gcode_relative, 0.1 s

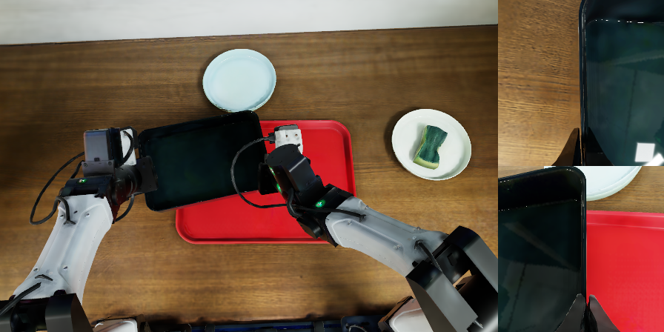R 351 -22 113, 71 28 -64, 17 -96 -23, 3. L 332 242 109, 47 -10 -88, 15 -97 19, 3. Camera 21 21 916, 37 0 -93, -4 -100 -2

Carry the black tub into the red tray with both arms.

T1 G91 G1 X-3.3 Y-13.5 Z-1.2 A0.0 B0.1 C-1.4 S0.0
T2 G91 G1 X2.5 Y-13.9 Z-0.7 A-0.1 B0.1 C-1.4 S0.0
